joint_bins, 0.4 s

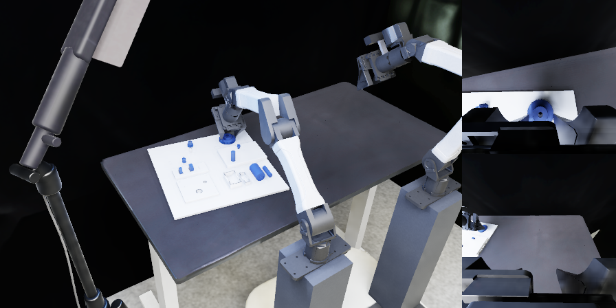R joints 0 72 73 -41 -1 -1, 339 -251 235, 77 0 -64, 1 -100 0, 74. L joints -8 143 126 -36 2 2, 586 162 33, 59 -12 -80, -19 -98 0, 53. Camera -520 848 886, 69 -43 -58, -53 -85 0

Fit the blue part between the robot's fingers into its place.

128 128 128 128 128 128 255 128 128 127 128 128 128 184
